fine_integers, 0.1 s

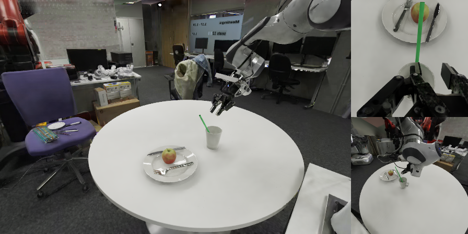R 587 -155 205, 16 68 -72, 98 -20 3, 36. Camera 179 563 567, 62 -65 -44, -72 -69 -1
58690,-15461,20468,-19623,-16332,-8298,3649

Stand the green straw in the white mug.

57408,-16569,23101,-19590,-16258,-7841,3714
